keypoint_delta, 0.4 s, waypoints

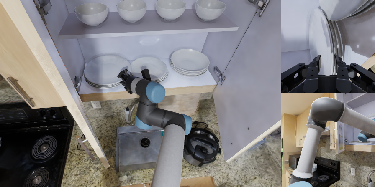R -101 557 586, -57 42 71, 26 91 -33, 28. Camera 1432, 0 75 66, 100 0 0

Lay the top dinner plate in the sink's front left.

R496500503498496501500504498
